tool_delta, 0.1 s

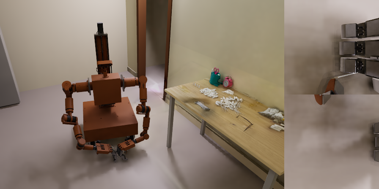R -423 1663 1751, -47 88 4, -72 -41 56, 114, tips -128 -31 147, -224 -160 110, -203 -192 101, -174 -219 95. L -187 1691 1786, 22 98 2, -26 7 -96, 28, tips -136 65 123, -124 97 122, -100 123 122, -76 147 111. Base. Camera 987, 0 47 88, 100 0 0

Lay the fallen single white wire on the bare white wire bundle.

R500500500500500500499t500500500i500500500m500500500r499500499 L501501500500500500482t500503497i516483491m516482491r515482491 B500500500
